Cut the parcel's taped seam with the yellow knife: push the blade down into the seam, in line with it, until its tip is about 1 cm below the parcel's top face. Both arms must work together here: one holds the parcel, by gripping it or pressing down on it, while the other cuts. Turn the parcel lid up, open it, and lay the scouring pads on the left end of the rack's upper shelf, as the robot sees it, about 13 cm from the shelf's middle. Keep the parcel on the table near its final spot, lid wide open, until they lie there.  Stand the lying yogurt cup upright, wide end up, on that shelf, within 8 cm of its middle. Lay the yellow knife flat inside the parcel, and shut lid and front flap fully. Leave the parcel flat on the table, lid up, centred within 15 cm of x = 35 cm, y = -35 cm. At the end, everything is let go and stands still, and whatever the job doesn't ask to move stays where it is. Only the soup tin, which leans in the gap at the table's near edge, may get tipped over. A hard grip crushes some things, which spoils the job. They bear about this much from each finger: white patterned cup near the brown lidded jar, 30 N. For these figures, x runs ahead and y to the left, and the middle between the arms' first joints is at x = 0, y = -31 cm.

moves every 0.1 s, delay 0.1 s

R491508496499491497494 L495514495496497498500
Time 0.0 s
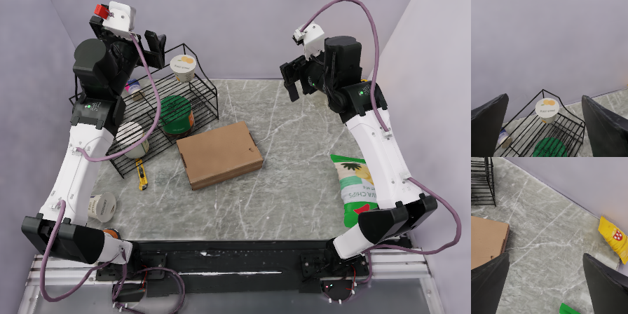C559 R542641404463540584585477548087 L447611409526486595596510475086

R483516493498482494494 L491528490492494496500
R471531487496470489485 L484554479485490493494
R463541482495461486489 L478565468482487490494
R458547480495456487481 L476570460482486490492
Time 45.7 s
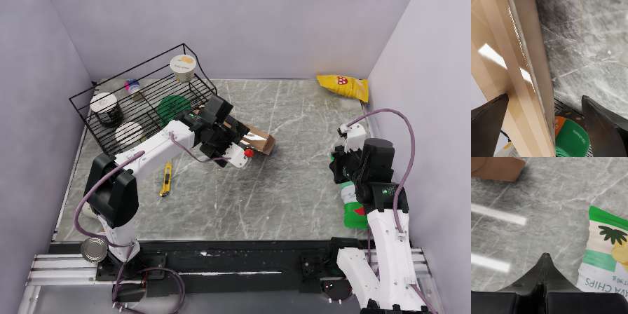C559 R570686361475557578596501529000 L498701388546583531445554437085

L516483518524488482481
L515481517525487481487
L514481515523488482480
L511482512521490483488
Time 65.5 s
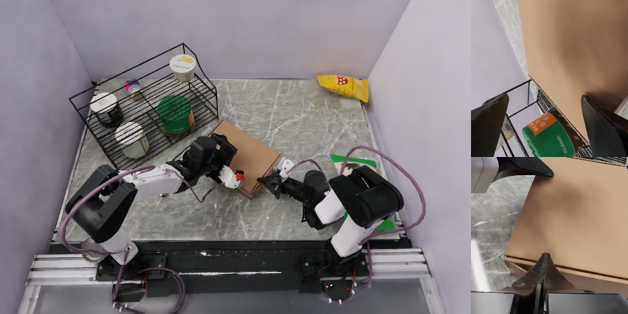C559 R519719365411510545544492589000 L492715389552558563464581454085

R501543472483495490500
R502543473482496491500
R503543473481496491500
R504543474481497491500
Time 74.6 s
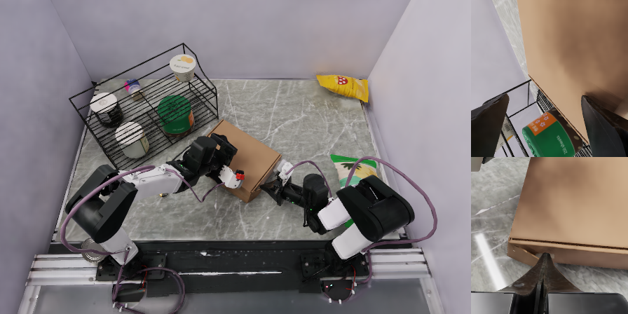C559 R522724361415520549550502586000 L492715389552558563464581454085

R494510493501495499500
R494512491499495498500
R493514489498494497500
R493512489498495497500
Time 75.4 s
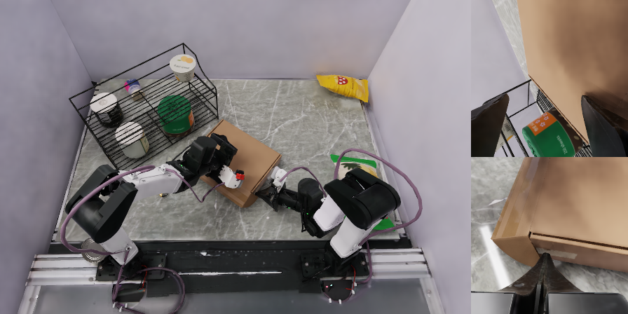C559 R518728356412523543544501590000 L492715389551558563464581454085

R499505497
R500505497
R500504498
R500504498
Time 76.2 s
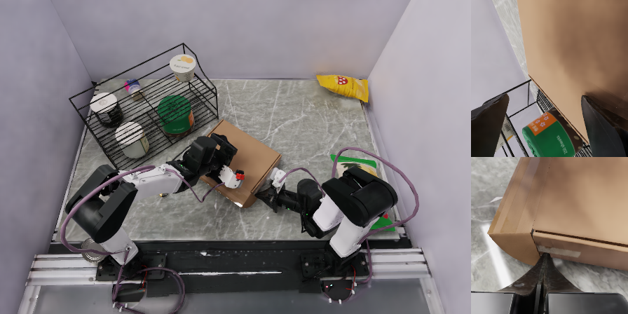C559 R518730355412524542543502590000 L492715389551558563464581454085

hold
R510504494495499498500 L495491490504494502500
R522507490490498495500 L490481481507488504500
R527507488487504491500 L490475461511488500500
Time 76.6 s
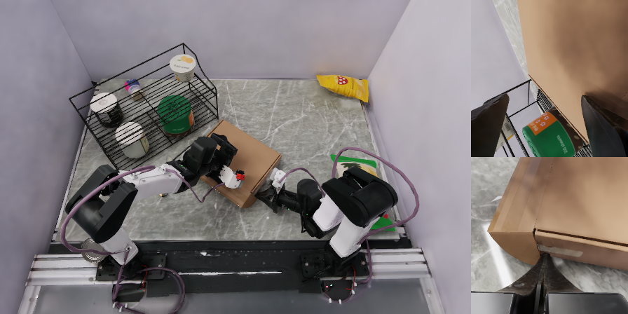C559 R519730354412525540542503591000 L492715388550558564463581454085

R528506489486510488500 L488469448514490493500
R523506485485512487500 L483468442517491487500
R524511485484514485500 L482468444519490483500
R526510487483516484500 L491463457523490476500
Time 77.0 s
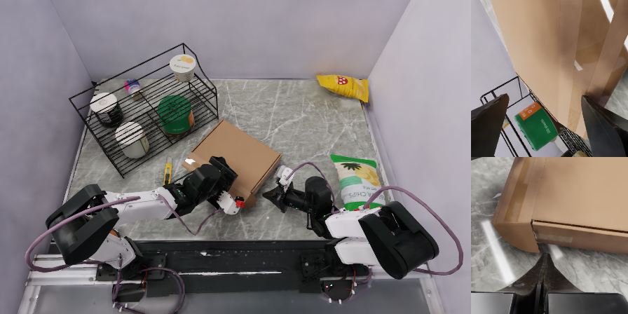C559 R525724353415530544547504588000 L490719366546561565458579456085

R526504490485518484500 L500458468525489470500
R529494493486521484500 L510467488523490468500
R533488494486523483500 L516474500520491469500
R547480498485526485500 L521482516516492474500
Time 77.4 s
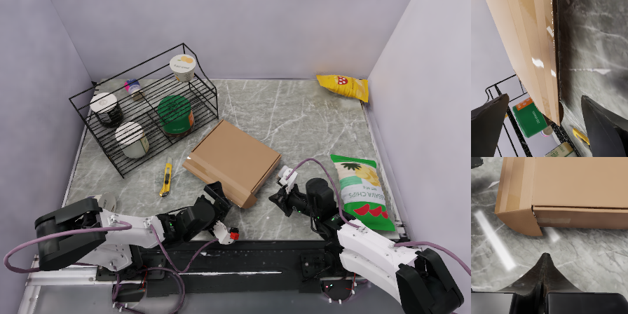C559 R529721350425541551558503582000 L489724350551551569461585465085

R558473500484528488500 L523481524514493478500
R571463506485531491500 L528473532513495480500
R578457509486533493500 L529479534508497487500
R577451510488532494500 L522478530505497493500
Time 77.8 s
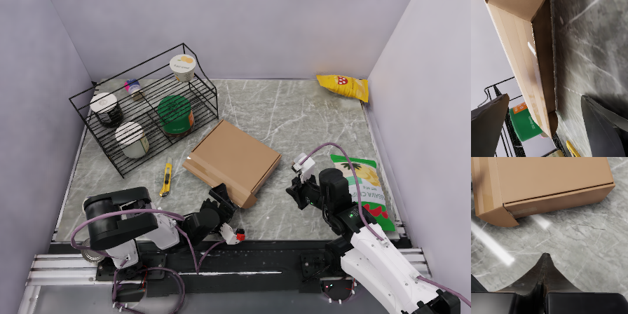C559 R544708353443550566577504563000 L494729354551543575468590470085

R573450508489529494500 L513477522502497497500
R554455509492522495500 L504468512502498499500
R539459512496516497500 L500458508502498499500
R519475506498508498500 L500445508503497497500
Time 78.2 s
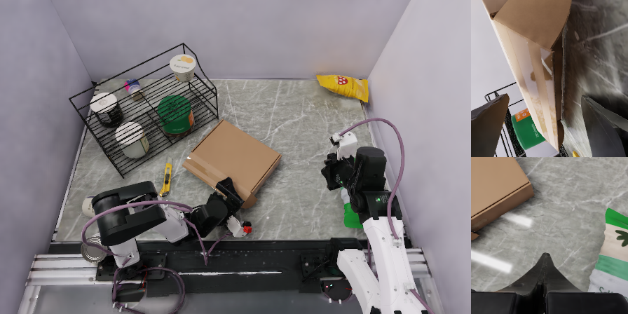C559 R566690360470555578594503534000 L497729358549547573464588468085

R510487501499504498500 L504432512505496493500
R506494497 L512414518509496485500
R505494497 L516404521511496480500
R505493498 L512420519511495481500
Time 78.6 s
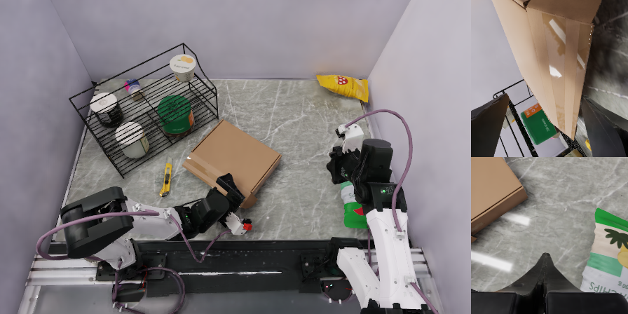C559 R568687361472557577595503532000 L497720358549550572461586467085

R505492498 L509435517510495483500
R505492499 L505450514510495485500
R505494500 L503455513509495486500
R503497500 L504453514510495485500
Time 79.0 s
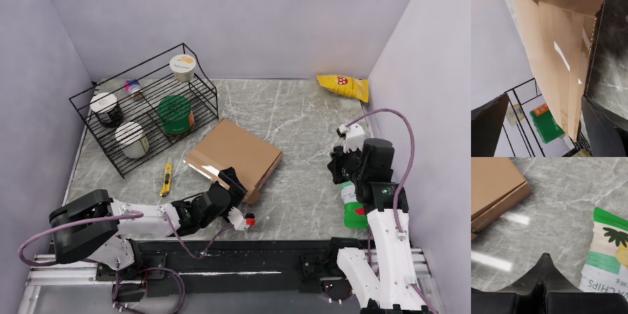C559 R569686361473557578595502531000 L499713359550549572463587467085

R502500500 L505452514510495484500
L505453514510495484500
L505460512509496486500
L504472508507497490500
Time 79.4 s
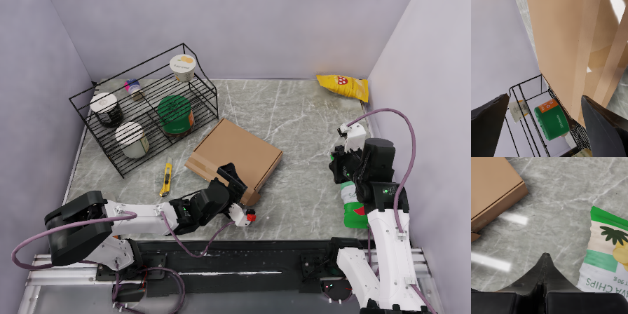C559 R569686361474557578595502530000 L499707361551543574469590469085

L503484505504499494500
L503492502503500496500
L503495501
L502497500
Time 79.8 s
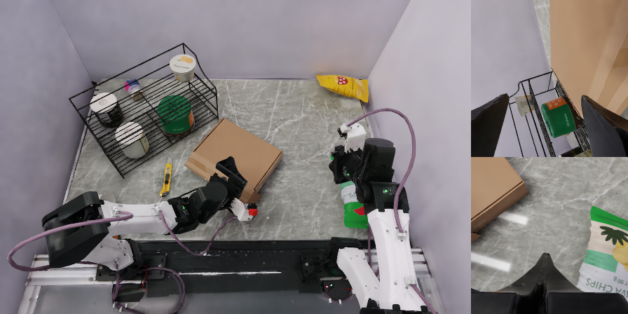C559 R569686361474557578595502530000 L500702363552536577476593473085

hold
L500504499
L499505499
L499505499
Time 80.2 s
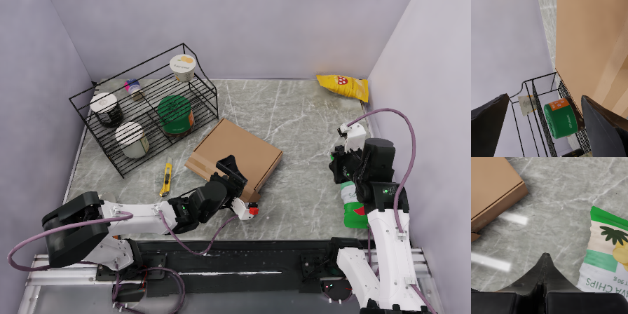C559 R569686361474557578595502530000 L500700363553534578478594474085

L499505499
L499505499
L499505499
L499505499
R490501502500500511514 L496509491498498501500
R481503504500500521506 L492513483498496501500
R468510506498501535506 L488521471498494499500
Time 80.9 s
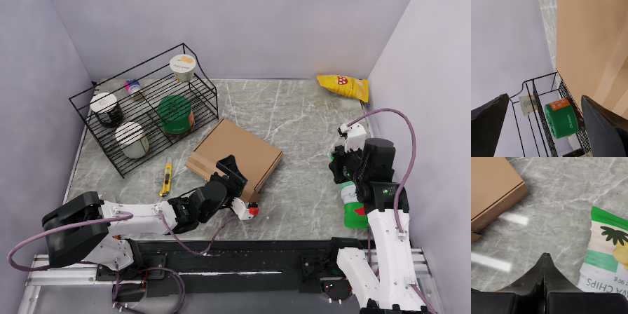C559 R569685361474557578595502530001 L500700363553534578477594475085

R458518507495500545500 L484528462497493497500
R453523506492499549500 L490529471499495493500
R454520506491499549500 L497527485501497489500
R455517506489498548505 L503531498502497490500
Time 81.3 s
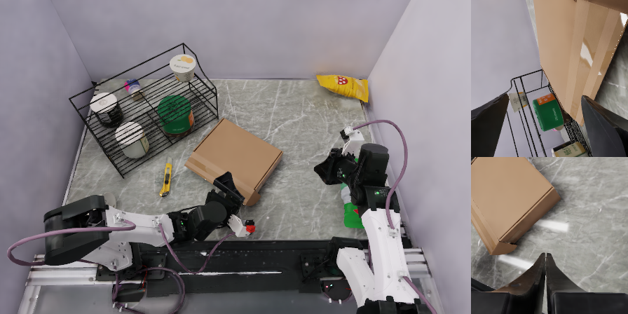C559 R560693362456549575588540526003 L498709353551536578476593473085

R456516506488496546505 L505539502501498492500
R456516505487494545506 L508532510500499497500
R457517505486493543500 L511522518500500500500
R458515502485492539500 L516508526
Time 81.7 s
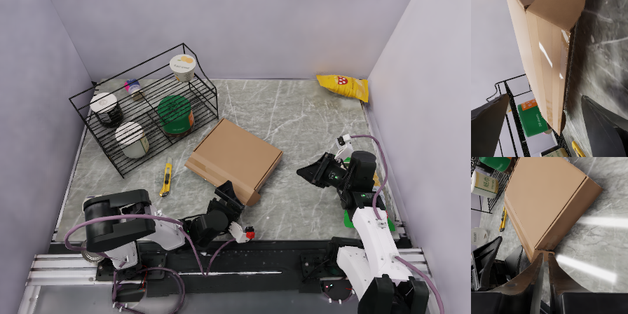C559 R550700363441538571568571518008 L498723353550537578475593472085

R460513501485491536500 L523500529
R465510500486491532500 L529497527501502497500
R469509499488492529500 L528498525501501497500
R472507500491493523505 L521499516
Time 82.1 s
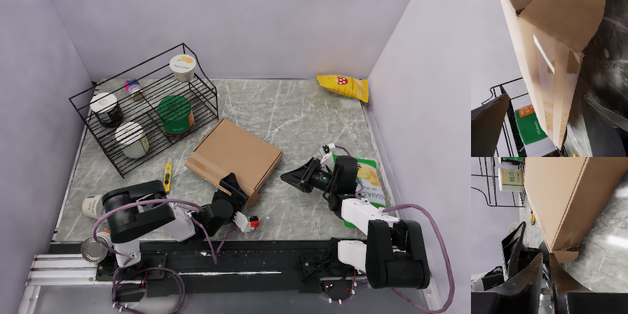C559 R539713364425530558536593498010 L502726363548537580475593471085

R473507502494495519505 L513500509
R473510505497497511500 L507500502
R474515507498499506500 L506499501
R481513505498500502500 L505499501
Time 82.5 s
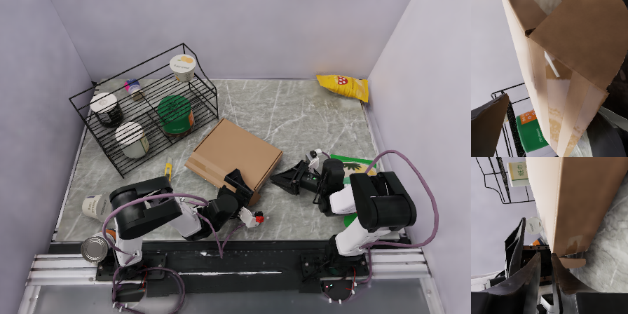C559 R531720365418525552522597488015 L505726365548537580476593472085

R488509505498500501500 L505499501
R492501508 L505499501
R491497509 L504499501
R493500506501500501500 L503499501
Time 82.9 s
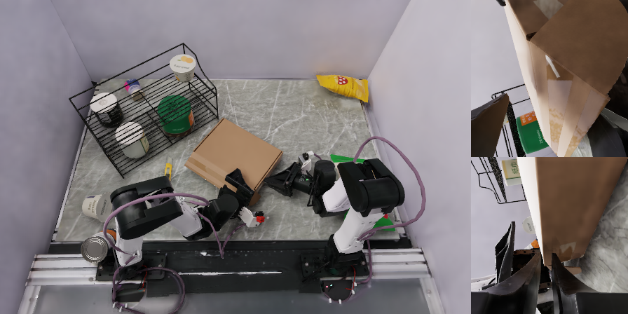C559 R527724366417526550521597485015 L506726366549537579476593472085

R495502503502500501500
R497507500500500500500
R498509499499500500500
R498506498
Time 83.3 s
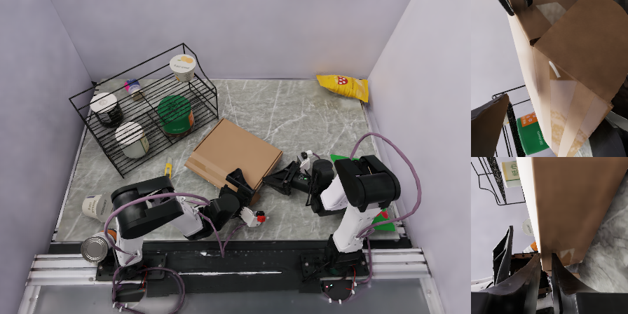C559 R526725367417525550521597486015 L506726366549536579476593472085

R498505498
R498505498
R498505498
R498505497
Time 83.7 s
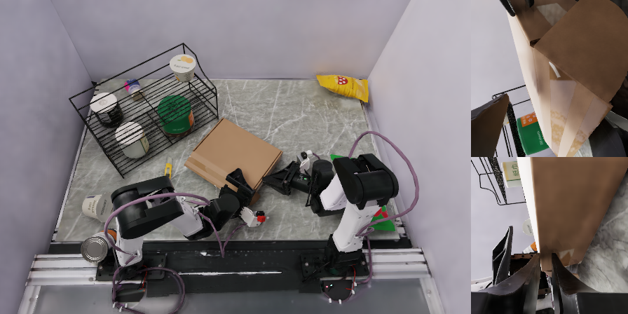C559 R526725367417524551521597487015 L506726366549536579476593472085

R498505497
R499505497
R499504497
R499504497
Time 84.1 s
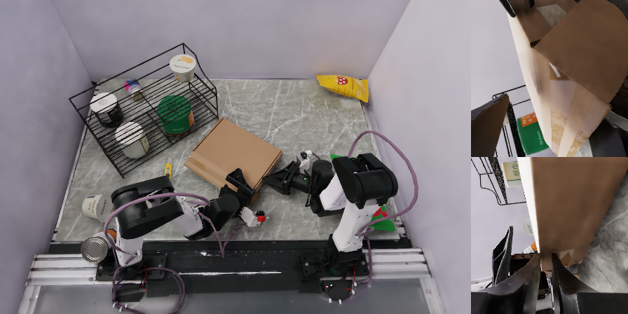C559 R526725367417524551520597487015 L506726366549536579476593472085

R499504497
R500504497
R500504497
R500504497
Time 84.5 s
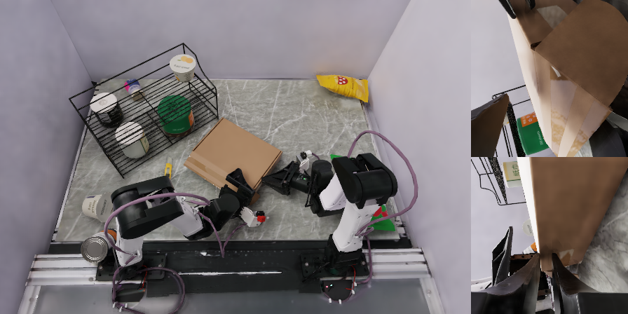C559 R525725367417524551520597487015 L506726366549536579476593472085

R500504497 L498496499499501502500
R500504498 L496491498499501503500
R500504497 L495484498499501503500
R500504497 L495476498
R500503498 L496472499
R500503498 L497474499
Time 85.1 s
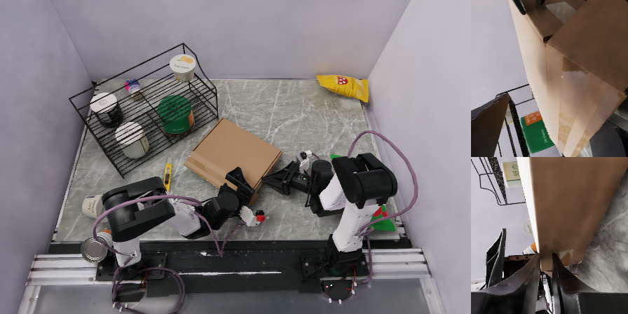C559 R525725367417524551520597487016 L506722365549537579475593472085

R500503498 L497476500
R501503498 L498476500
R501503498 L498474501
R501503498 L499473502
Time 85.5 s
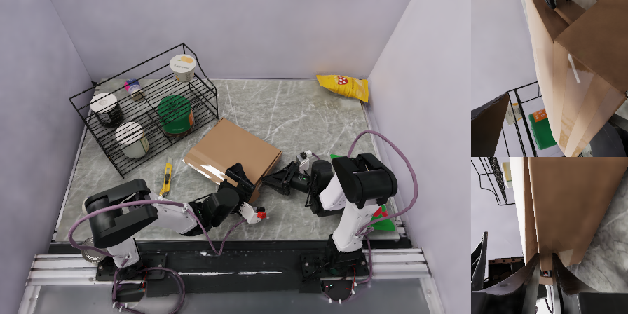C559 R525725367417524551520597487016 L506715365549537579475593472085

R501503498 L500468503500500500500
R500503498 L502464504501500498500
R500502498 L501472502
R500502499 L499483501
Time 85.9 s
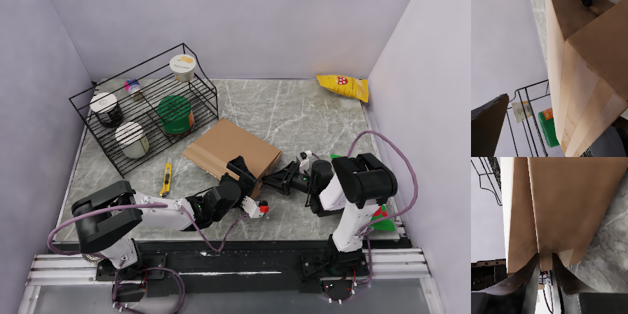C559 R525725367417524551520597487016 L507706367550535579477593473085

R500502499 L497493499
R500502499 L496498499
R500502499 L496496499
R500502499 L497496499
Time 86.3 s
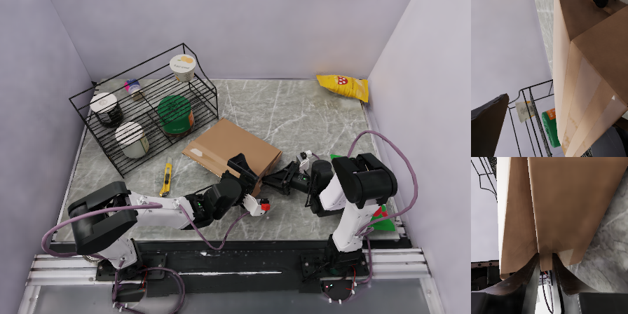C559 R525725367417524551520597487016 L508704367550535579477593473085

R500502499 L497495499
R500501499 L498495499
L499497500
hold
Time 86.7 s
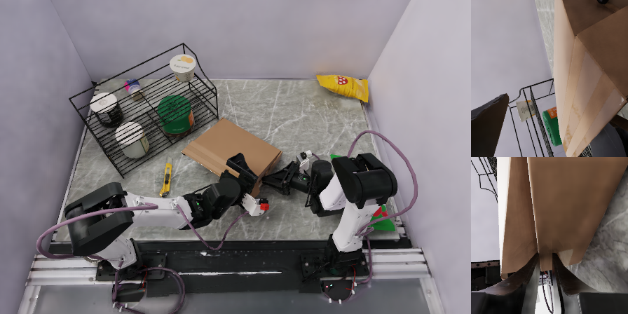C559 R525725367417524551520597487016 L507703367550535579477593473085

hold
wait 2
L499496502499497503500
L498492505498495506500
L502477511498494507500
